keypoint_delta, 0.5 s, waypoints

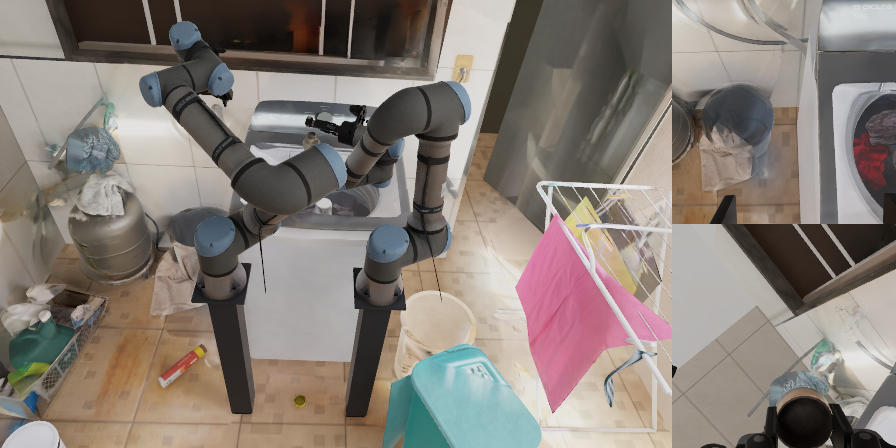R -36 802 1358, -91 2 42, 34 61 71, 35. L -348 723 1307, 1 87 49, 100 -1 -1, 88. Camera 1996, 4 68 73, 100 -6 0

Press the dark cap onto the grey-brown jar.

R500500500511521526487478476 L507523525548484469553527482
